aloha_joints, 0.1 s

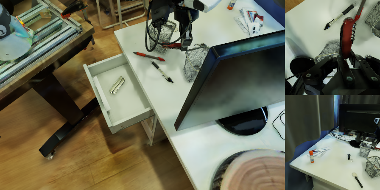R joints 51 30 -10 -119 -4 156 4, 484 394 134, 18 1 -98, -65 75 -11, 21. Camera 668 -36 626, -30 34 -89, 75 66 1
[0.887, 0.517, -0.183, -2.070, -0.061, 2.725, 0.074, 0.23]

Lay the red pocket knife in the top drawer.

[0.788, 0.286, -0.177, -2.443, -0.136, 2.888, -0.201, 0.00]
